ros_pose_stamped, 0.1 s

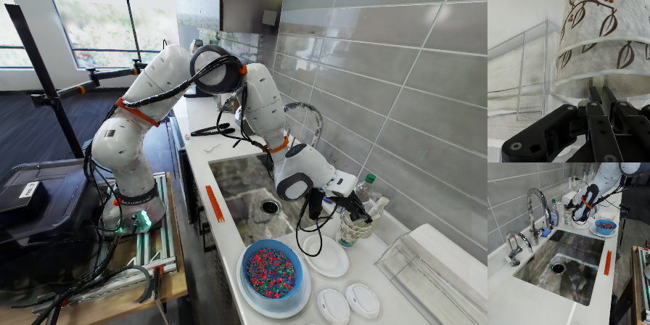R 690 -364 139, 65 -48 -59, 60 80 0, 9. Camera 123 -609 634, 33 75 -57, 93 -36 7
pose: {position: {x: 0.6896, y: -0.3639, z: 0.1391}, orientation: {x: 0.282, y: 0.845, z: -0.143, w: 0.431}}
gripper: {position: 0.0095}

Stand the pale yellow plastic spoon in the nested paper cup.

pose: {position: {x: 0.6884, y: -0.3633, z: 0.1420}, orientation: {x: 0.279, y: 0.847, z: -0.144, w: 0.430}}
gripper: {position: 0.0000}
